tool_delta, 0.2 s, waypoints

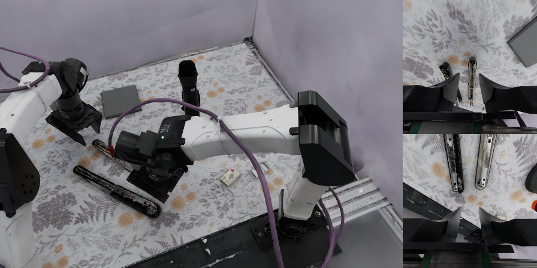R -97 635 280, -28 95 16, 46 -1 89, 46. L -342 648 457, -22 97 11, 51 2 86, 52. Camera 729, -1 82 58, 100 1 0

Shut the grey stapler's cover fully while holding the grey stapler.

R501507502499535504510 L506503501500503498501
